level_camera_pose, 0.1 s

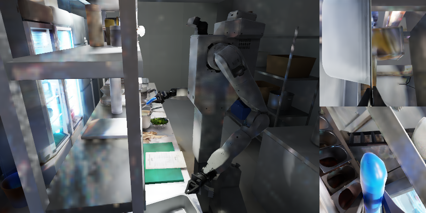R -65 516 1560, -84 15 -52, -42 -78 46, 20. L 139 755 777, -69 -2 -72, 1 -100 2, 4. Camera 856, 0 34 94, 100 0 0
R484629640416515448458422546020 L535689444431498428501400502004

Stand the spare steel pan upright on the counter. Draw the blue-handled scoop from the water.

R485632632417513446459420543000 L535694444431500428500400500000
